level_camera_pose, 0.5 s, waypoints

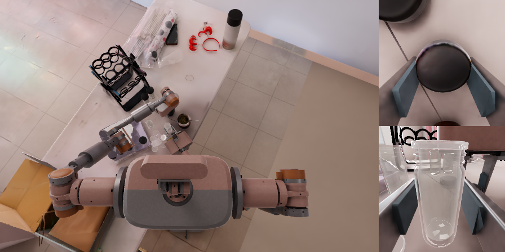R -137 1300 443, -54 5 84, 84 0 54, 39. L -132 1341 559, 0 100 0, 72 0 69, 44. Camera 1355, -1 94 33, 100 1 0
R466825361446505584584500554039 L467835390500600500572500569044

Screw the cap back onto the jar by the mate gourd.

R465825360446505584584501554000 L466819383501600499576500565000
